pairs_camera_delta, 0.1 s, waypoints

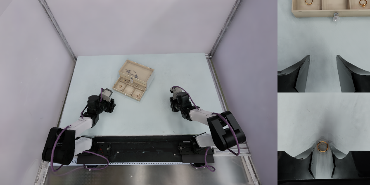R 235 87 1049, -22 -22 95, 94 -31 14, 20. L -185 69 1027, 42 -41 81, 88 39 -27, 52. Camera 972, -3 -51 -86

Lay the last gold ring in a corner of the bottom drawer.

R: position x=+0 y=-5 z=-11 rotation rx=-0.6 ry=+0.3 rz=-0.2 grip=-20 | L: position x=+0 y=+0 z=+0 rotation rx=-0.4 ry=+0.2 rz=+0.4 grip=+1
